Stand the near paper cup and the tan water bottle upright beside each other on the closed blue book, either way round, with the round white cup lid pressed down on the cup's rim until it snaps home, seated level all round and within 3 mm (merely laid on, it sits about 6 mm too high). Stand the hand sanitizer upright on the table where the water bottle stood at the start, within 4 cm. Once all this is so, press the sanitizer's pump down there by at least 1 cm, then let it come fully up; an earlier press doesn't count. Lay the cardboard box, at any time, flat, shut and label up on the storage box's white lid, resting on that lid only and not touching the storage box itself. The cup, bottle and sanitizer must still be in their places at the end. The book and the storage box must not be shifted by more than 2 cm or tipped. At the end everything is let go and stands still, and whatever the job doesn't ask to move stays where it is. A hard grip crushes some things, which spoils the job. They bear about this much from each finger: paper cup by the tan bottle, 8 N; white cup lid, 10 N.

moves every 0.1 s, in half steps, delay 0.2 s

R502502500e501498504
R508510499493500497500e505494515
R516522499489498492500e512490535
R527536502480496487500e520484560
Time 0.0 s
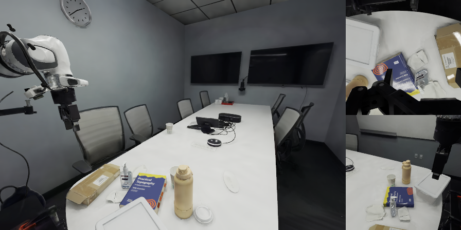C515 R399554381511599490422515561088e361457276

R535548504473496482500e528480585
R542558511468494479500e538478611
R548568521464490477500e552478633
R549578529462488476500e567484651
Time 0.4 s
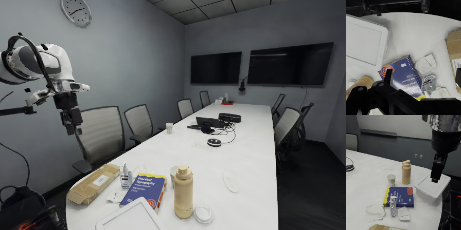C515 R403561380520596479421528555088e364455284

R546588537460484478500e582494667
R540598546460482480500e597508677
R531608556465478481500e610524681
R523618565469476485500e620542679
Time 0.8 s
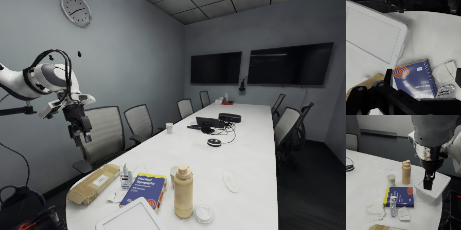C515 R409572381533588467422546542088e371453300

R508626574474474488500e630562676
R489634585481472495500e638582666
R476638593490474502500e646600653
R464640601499478506500e648618636
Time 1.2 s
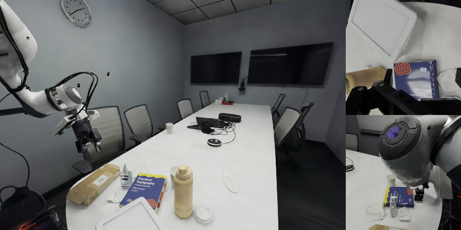C515 R412589388547579461421558522088e385458323

R452638605508482511500e647632620
R441632611515486516500e642644603
R433622612519492519500e635654584
R429608613524498521500e624658567
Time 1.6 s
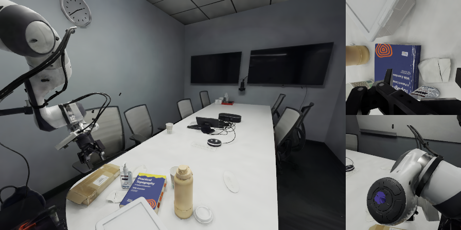C515 R406609401552580469418556508088e403472341

R431594612526504522500e614660553
R435580610528510524500e601656536
R442566603528514524500e587648524
R452552595526516522500e573638515
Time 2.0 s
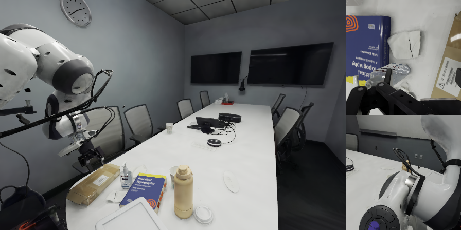C515 R396625417545588483412547510088e420491351

R463540583523518519500e560622507
R473530569519516515500e547606503
R480522554514516512500e535584501
R490514538509512509500e522560498
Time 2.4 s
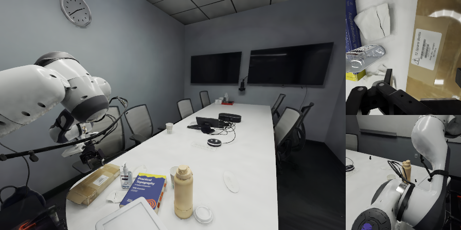C515 R388632430535593494409535520088e430508354

R498506523505510505500e514536500
R504500514502506502500
R508496509
R507494507
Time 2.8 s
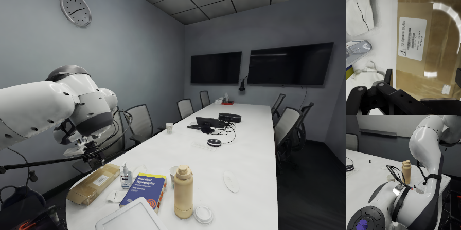C515 R385635435529596497408529526088e433517354

R509494505
R509496505
R507498503
R504500501
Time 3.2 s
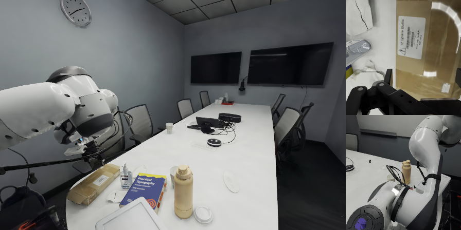C515 R385634436529596497408529526088e433518354

hold
hold
hold
hold
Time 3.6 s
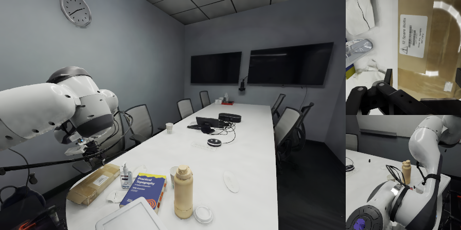C515 R386634436530595497408530527088e433518354

hold
R475502498499498482480
R451508496499496466480
R424512496496492452484
R409514500497490444494
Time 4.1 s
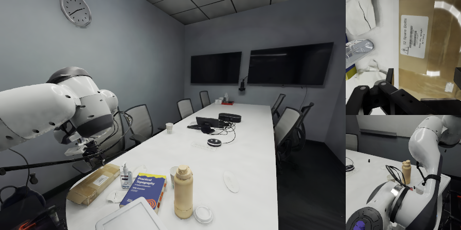C515 R385635435535594497410534527074e429519357

R410514506496490440500
R417514511498492439500
R431522513499494441500
R445532513497494446500
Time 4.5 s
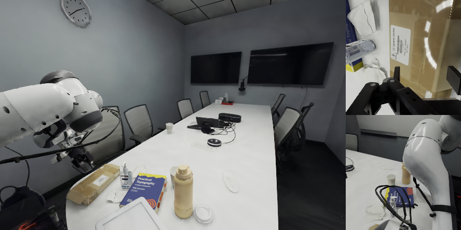C515 R370636433560580497422559521068e411521369

R468532513498496460500
R488538514497498470500
R504540514498500476500
R514538512497502480500
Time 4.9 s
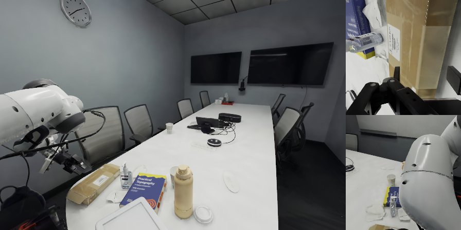C515 R362640433577564499437576518068e391527377

R512534510497500484500
R506528509498500486500
R502522510498498486500
R500520510498498486500
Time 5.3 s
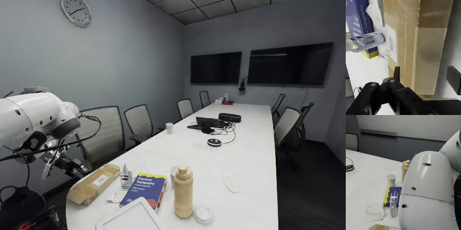C515 R364645433581558498443580518068e385533378

R498518511498496486500
R497518509498496488500e447514500
R497514509496496490500e454506501
R497506509497498494500
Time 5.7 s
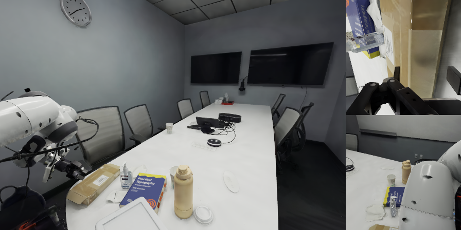C515 R364648433584554498447583518068e381536378

R495502509
R495500507
R497502507
R497502505
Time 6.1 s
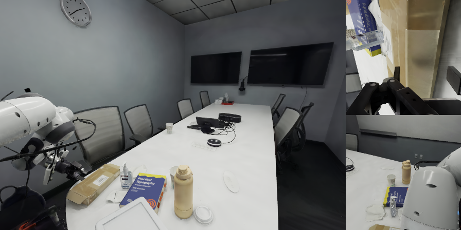C515 R364649434586551499450585518068e377537378

R495502505
R495500507
R497498507
R501496504
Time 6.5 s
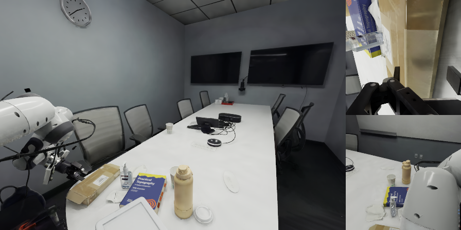C515 R364650434586551498450585517068e376538378

R502496502
R504496499
hold
hold
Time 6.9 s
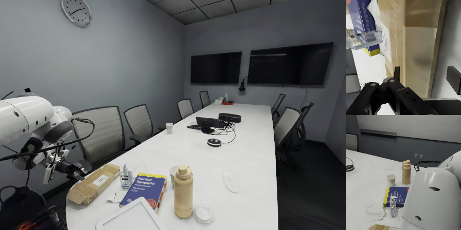C515 R364650434586551498450585517068e375537378

hold
hold
hold
hold
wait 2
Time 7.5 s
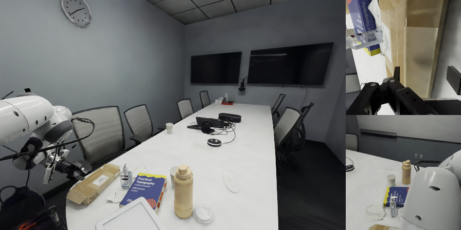C515 R364650434586551498450585516068e375537378

hold
hold
hold
hold
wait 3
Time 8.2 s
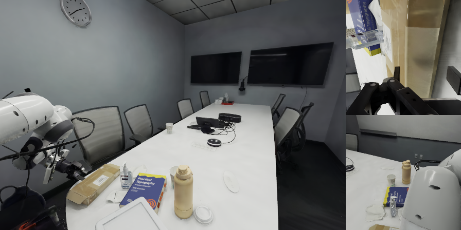C515 R364650434586551499450585516068e376537378

hold
R512506496
R527512494
R543514489
R555512487
R549506490
R536500494
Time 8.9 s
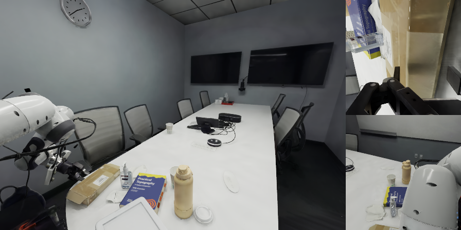C515 R368651432586552497449585516068e378536378

R518496499
R505496503504496497500e494486501
R497492507504496497500e486486500
R495488509504496497500
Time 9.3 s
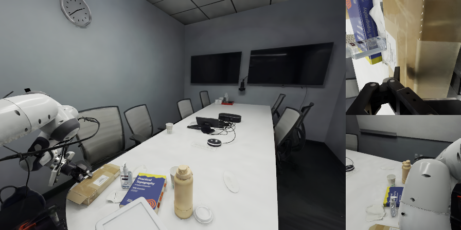C515 R373652430585552496449584516068e383535378

R493476507
R493464507
R495454505
R496446503
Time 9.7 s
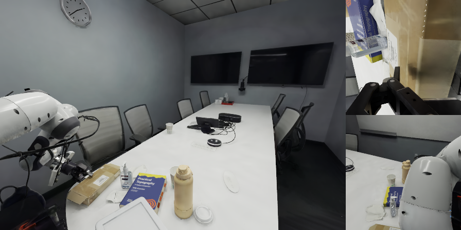C515 R373651431585552498449584516068e383533378

R500440500
R504436497502500502500
R511432492502502510500
R516432489503504516500
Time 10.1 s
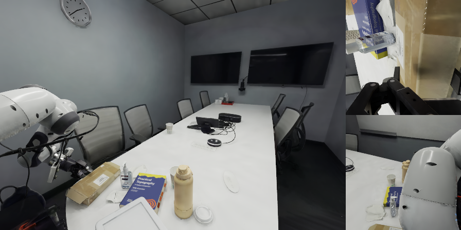C515 R373644432585552499448584517068e385527377

R524434488503506522500
R530438487504506526500
R534440484504506528500
R536444484507504529500
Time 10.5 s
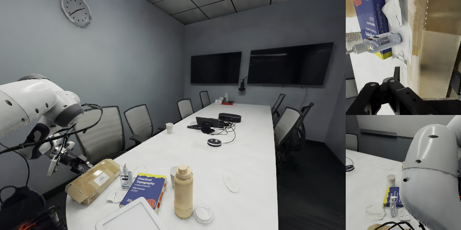C515 R375636431581559497443580519068e392519375

R536446482505504532500
R538448482505504532500
R542450481505502532500
R544452485505502532500
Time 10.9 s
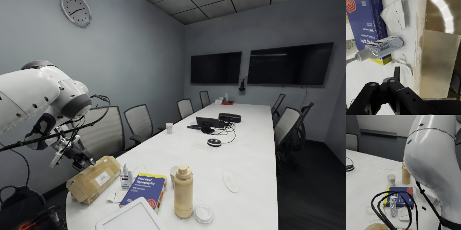C515 R382629429569572496430568524068e407508367

R544456485503500532500
R544460487503500532500
R543464489503498532500
R541468493503498532500
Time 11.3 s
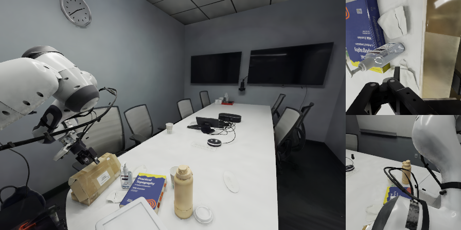C515 R388624425555583496421554528068e420501357

R505462503504498538500
R471452511505500544500
R439446522506500548500
R421444527506498550500
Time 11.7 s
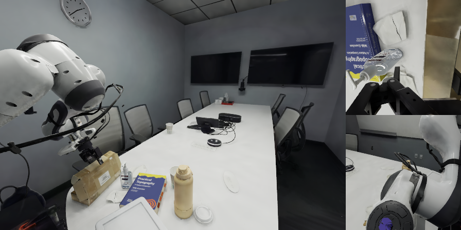C515 R391621423537593496412537531068e430497346

R410458533505498546500
R402474534505498542500
R399486537504498538500
R422492533503496530500
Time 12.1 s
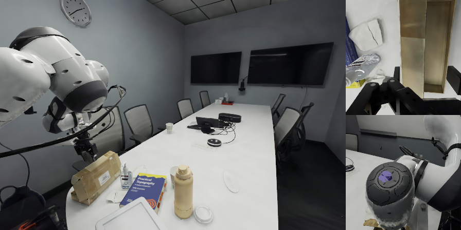C515 R381615424518598498407518533068e435497341

R439520526502498522471
R455546521501498516471
R456570519502498514475
R469558523504498510485
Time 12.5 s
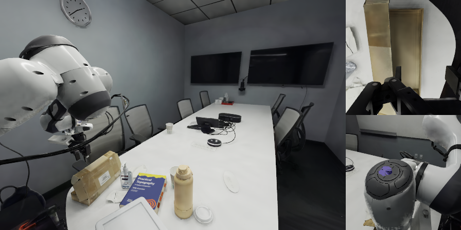C515 R370616424505600498406505532060e437502342

R477564522505500505495
R485570523
R489580522
R490568524
